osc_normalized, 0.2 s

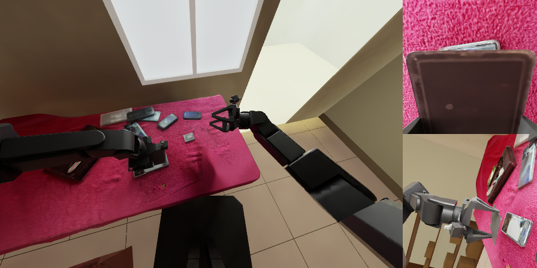R 516 -28 191, 1 100 0, 33 0 -94, 99. L 401 229 85, 14 -10 -99, -97 -22 -12, 72. Base. Camera 220 24 563, 53 -1 -85, 0 -100 1

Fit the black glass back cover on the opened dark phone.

[-0.002, 0.003, 0.000, 0.000, 0.000, 0.000, -1.00, -0.007, 0.034, -0.056, 0.070, 0.141, 0.148, -0.24, 0.000, 0.000, 0.000]
